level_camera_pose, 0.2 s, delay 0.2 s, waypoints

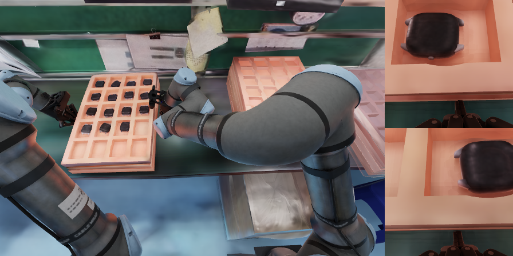R -147 740 515, -43 90 -2, -4 0 100, 0. L -516 739 501, 44 90 2, 4 0 -100, 0. Camera 768, 1 84 54, 100 -2 0
R463685379457590498496500600000 L371685375544590502504500400000

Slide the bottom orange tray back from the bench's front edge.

R477671373457590498497500600027 L359671368544590501502500400027
